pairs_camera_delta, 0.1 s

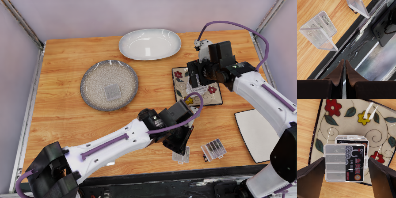R 209 -85 779, -22 -19 96, 93 -32 15, 72. L 121 182 657, 57 42 70, 68 24 -70, 0. Camera 795, 0 -40 -91

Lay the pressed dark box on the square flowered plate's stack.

R: position x=+10 y=-8 z=-1 rotation rx=+1.9 ry=+0.4 rz=+2.5 grip=-15 | L: position x=+33 y=-1 z=+24 rotation rx=+4.2 ry=+1.9 rz=-0.9
